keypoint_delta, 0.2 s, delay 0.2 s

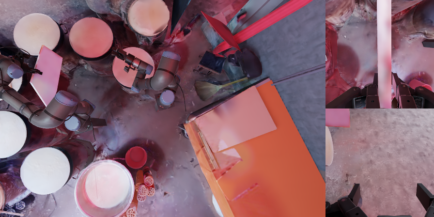R -236 1257 530, -90 -19 39, 18 -98 -8, 87. L -791 1385 381, 28 96 1, 95 -28 -17, 24. Camera 2408, 10 99 9, 99 -10 0

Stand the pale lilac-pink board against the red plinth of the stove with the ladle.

R500500500499504500501495500 L473612462435519504480499497
